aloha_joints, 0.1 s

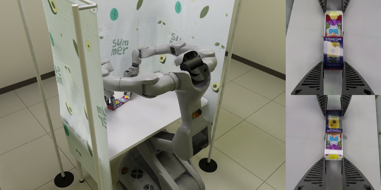R joints 14 -24 -104 -59 32 -17 64, 584 -26 26, -6 36 -93, 99 17 0, 51. L joints -16 40 100 -88 -28 52 -58, 554 155 30, 2 -14 -99, -98 -17 0, 61. Camera -849 1014 1237, 64 -53 -56, -64 -77 0
[-0.279, 0.705, 1.740, -1.540, -0.497, 0.910, -1.006, 0.51, 0.243, -0.418, -1.808, -1.033, 0.565, -0.289, 1.121, 0.43]

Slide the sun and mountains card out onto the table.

[-0.279, 0.705, 1.740, -1.540, -0.497, 0.910, -1.006, 0.49, 0.253, -0.419, -1.817, -1.040, 0.553, -0.299, 1.122, 0.41]
